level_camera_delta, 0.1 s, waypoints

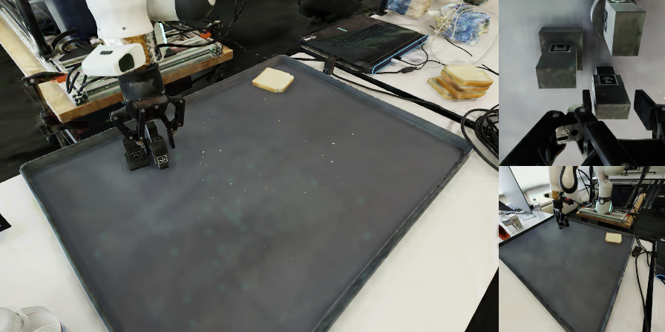R -175 418 460, 10 98 -19, 89 0 46, 47. Camera 466, 2 72 70, 100 -3 0

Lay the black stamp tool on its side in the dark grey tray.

R501474502501501500499
